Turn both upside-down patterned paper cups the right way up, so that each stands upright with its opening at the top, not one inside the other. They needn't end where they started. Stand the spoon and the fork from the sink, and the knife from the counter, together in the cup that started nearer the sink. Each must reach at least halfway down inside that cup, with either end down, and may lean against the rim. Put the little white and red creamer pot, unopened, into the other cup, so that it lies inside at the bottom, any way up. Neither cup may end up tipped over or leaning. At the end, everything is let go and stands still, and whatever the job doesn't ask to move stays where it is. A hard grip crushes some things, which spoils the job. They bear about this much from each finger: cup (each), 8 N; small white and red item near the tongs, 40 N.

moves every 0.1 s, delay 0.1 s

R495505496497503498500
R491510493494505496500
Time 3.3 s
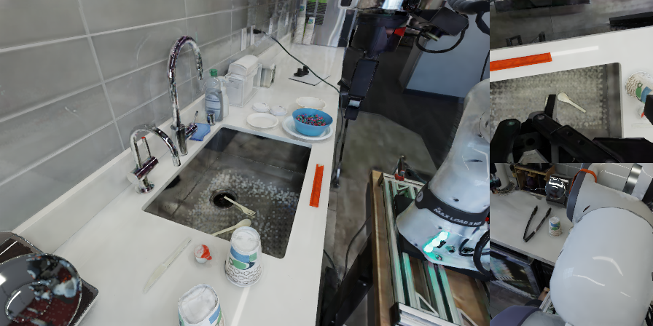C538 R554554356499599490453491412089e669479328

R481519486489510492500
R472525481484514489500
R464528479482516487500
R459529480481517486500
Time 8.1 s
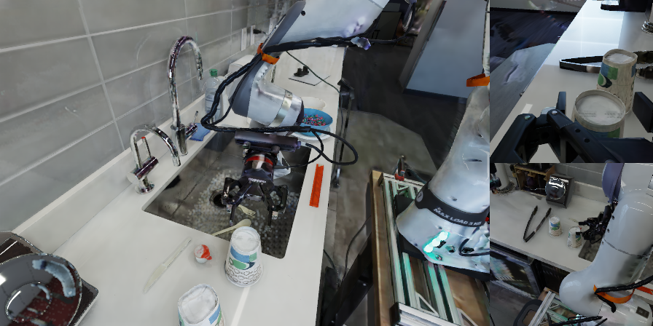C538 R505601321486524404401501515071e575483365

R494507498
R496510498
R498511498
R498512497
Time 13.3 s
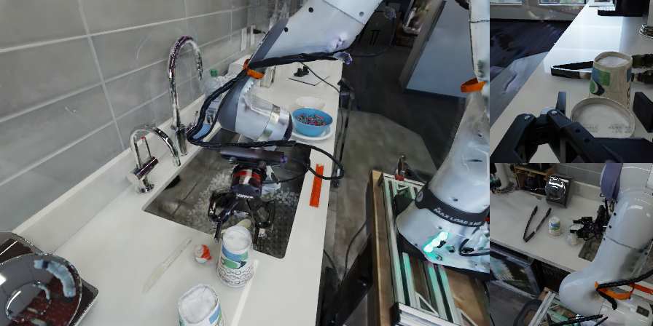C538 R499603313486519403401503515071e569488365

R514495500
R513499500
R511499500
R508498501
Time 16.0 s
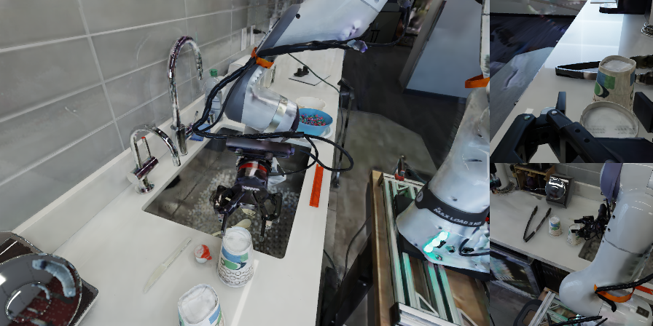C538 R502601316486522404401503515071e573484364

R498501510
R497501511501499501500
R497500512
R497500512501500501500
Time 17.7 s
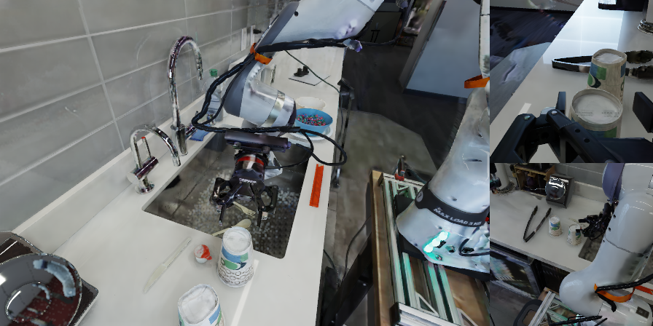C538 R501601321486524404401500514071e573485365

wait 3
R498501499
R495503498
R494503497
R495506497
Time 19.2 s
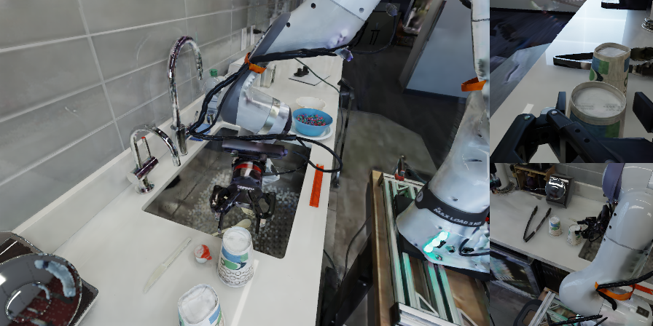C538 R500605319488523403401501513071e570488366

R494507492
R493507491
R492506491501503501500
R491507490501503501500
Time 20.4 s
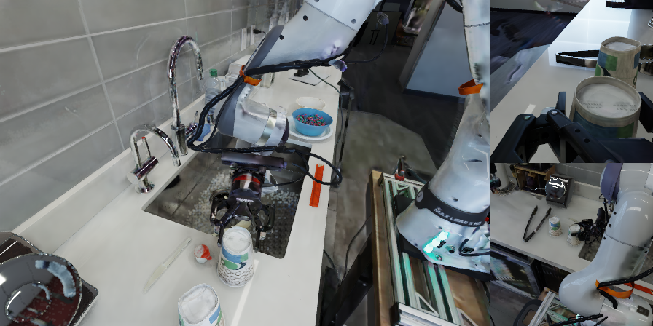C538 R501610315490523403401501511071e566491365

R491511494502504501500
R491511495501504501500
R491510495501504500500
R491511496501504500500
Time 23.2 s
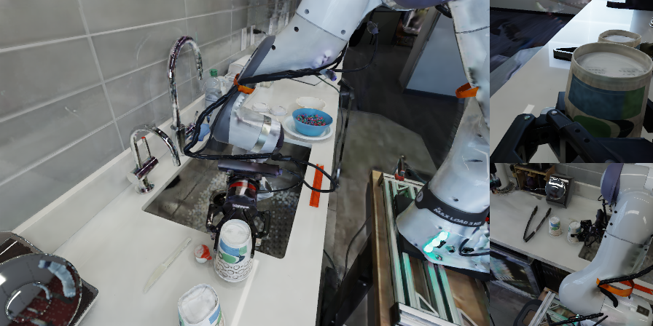C538 R498612314491521403400498509071e564494366

R509464499
R510481498501501497500
R510491498500501497500
R507495499
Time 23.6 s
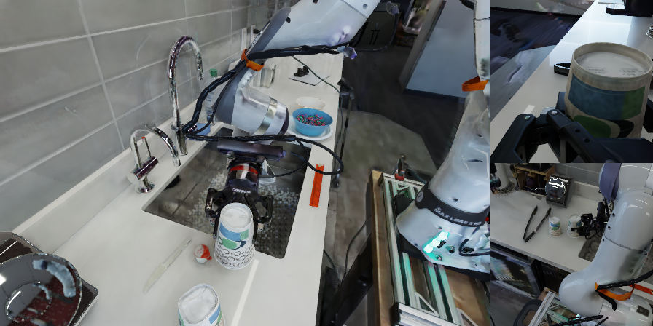C538 R499602314491522403400499509071e570487364

R503497500
R499498500
R497499500
R497500500
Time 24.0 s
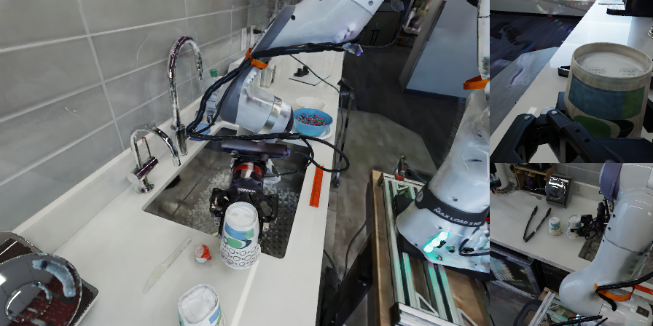C538 R501601314490522403401501510071e572486364

R497501500
R497502500
R498502500
R498502500
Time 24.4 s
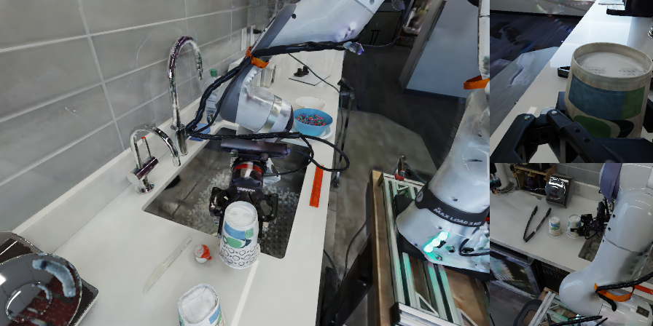C538 R501600313490522403401501510071e572485364

R498502500
R498501500
hold
hold
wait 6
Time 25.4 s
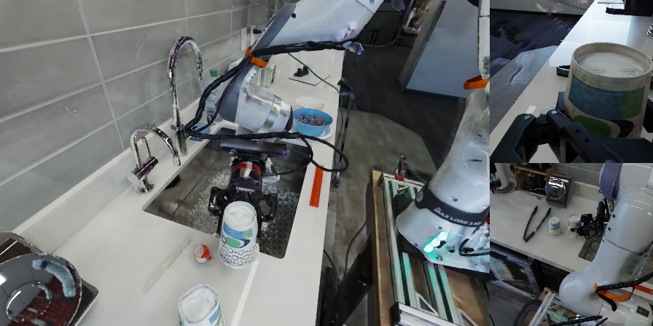C538 R500600314490523403401500510071e572486364

R504505499498499501500
R509508498496498502500
R509508498497496513500
R508506498498493525500
R506502499500489546500
R504500500502487561500
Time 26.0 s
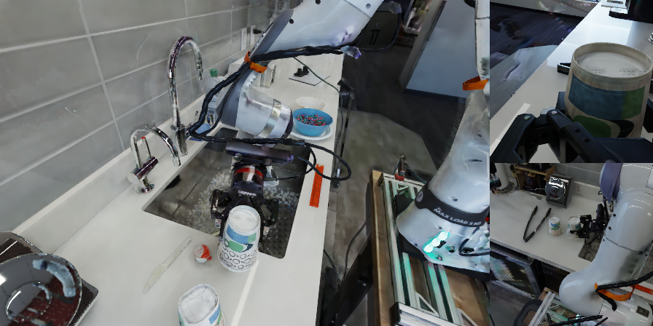C538 R502603313491522403401487506071e571487364

R503498502503485569500
R503499503502489555500
R503500503503488558500
R503501502504487564500
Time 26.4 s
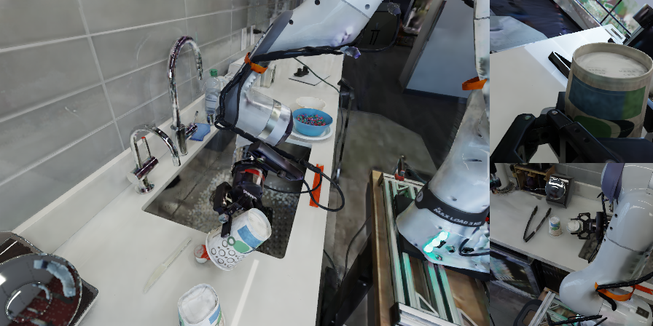C538 R502602313491520403429430492071e571487365

R503502502504486570500
R503503502503489554500
R503503502504489557500
R503503502505487564500
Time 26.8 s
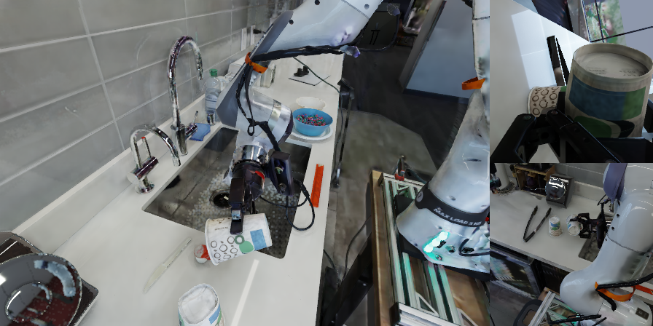C538 R502602312491519402477404483071e571487367

R503503502506486571500
R503503503504489556500
R503503503504489558500
R503504503505487565500
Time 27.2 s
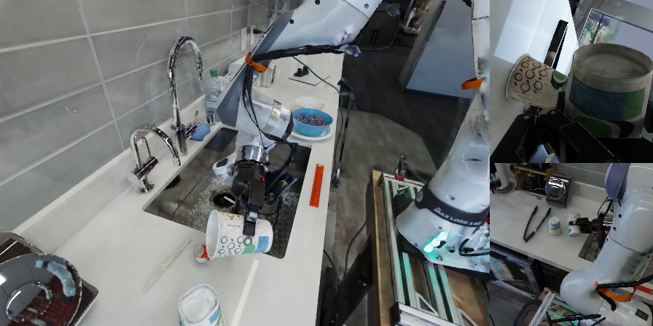C538 R502602312491520402543412479071e572487368

R503504502505486571500
R503503502504489555500
R502503502503491549500
R502503502503491546500
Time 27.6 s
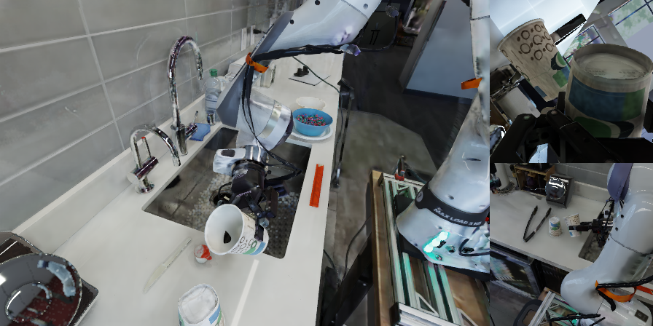C538 R502602313491519402583447482071e572488369

R507508501499492536500
R512513501494493525500
R521520499487491519500
R528524498480489516500
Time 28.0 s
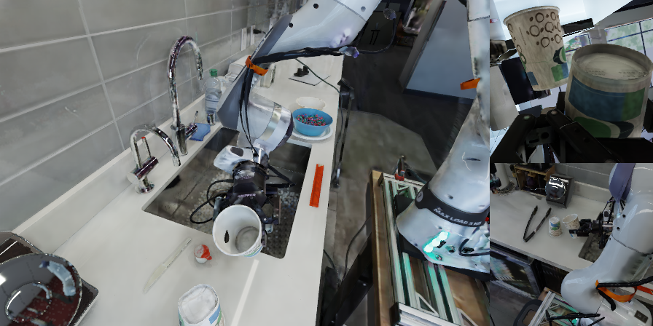C538 R504603312493518402596476489071e571490371

R521519499482492513500
R518521500479493513500
R515518500479493514500e480560539
R511512501482493513500e487553536
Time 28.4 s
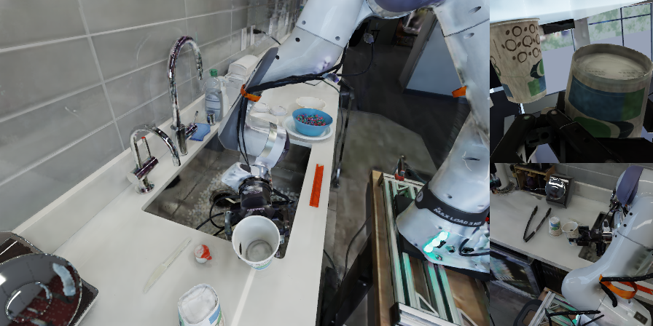C538 R512610311501504400599484501071e564501378

R506512502483495512500
R502511504484496511500
R501511504485496510500
R501508502487497509500e498543525
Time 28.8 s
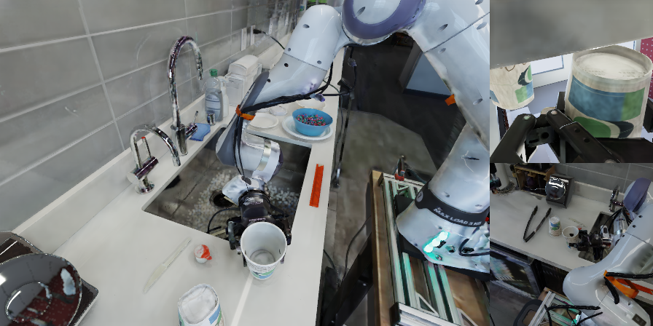C538 R514616311508490401599492509071e561514386

R501507502490498507500e502536525
R500505503492500506500
R499507505494501505500
R499509504496501504500
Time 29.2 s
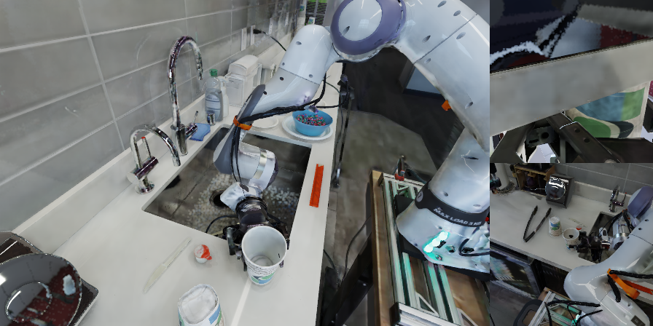C538 R514618311511485402599496511071e560522390

R500509502497500504500e508521520
R501506500497500504500e508518518
R501505501498501503500
R500505502498502502500
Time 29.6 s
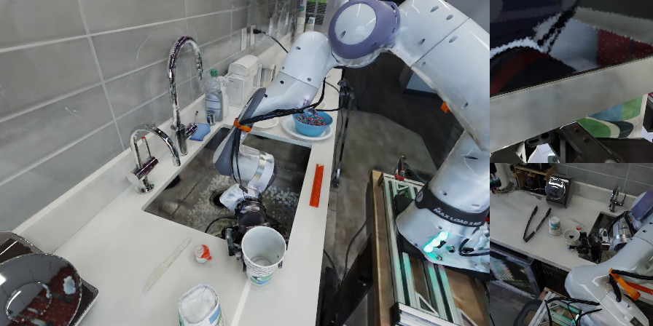C538 R514619311511484402599498512071e562525393

R501504501
R501504500
R501503499
R501502500
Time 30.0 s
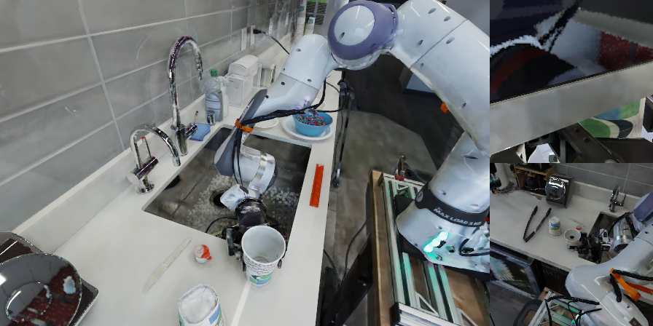C538 R514620311511484402599498511071e562526395

hold
hold
hold
hold
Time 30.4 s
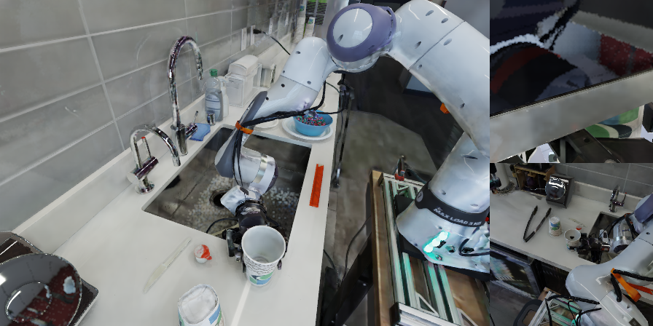C538 R514621311510483402599498511071e562528395

R501498500
R501498499
R501498499
hold
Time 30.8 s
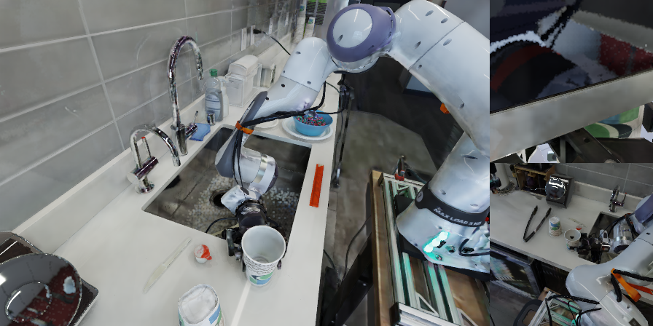C538 R514621311510483402599499510071e563528396

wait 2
R502499500500499500518
R502499500500499500518
R502499500500499500515
R501499500500499500505e504502506
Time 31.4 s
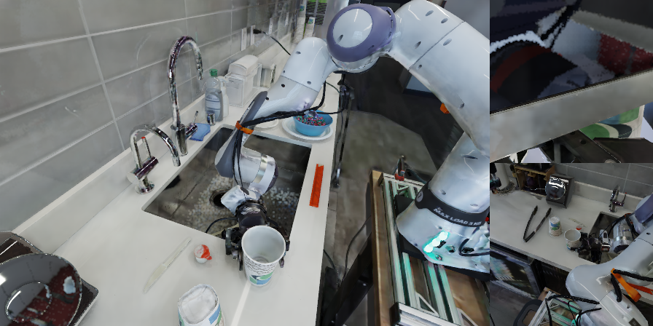C538 R514621311510483402599500510087e563528396

Re504502506
hold
hold
R498501501
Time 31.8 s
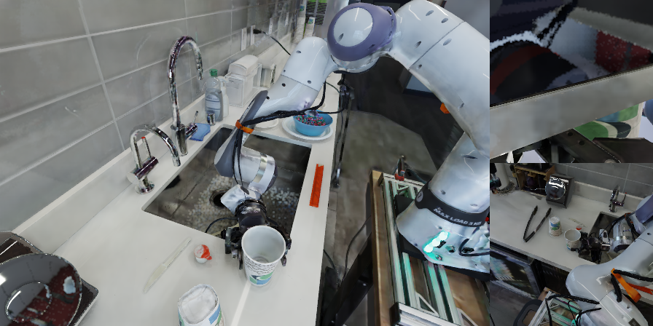C538 R515620311512483402599501512089e563528396

R499502500
R499502499
R499502499
hold
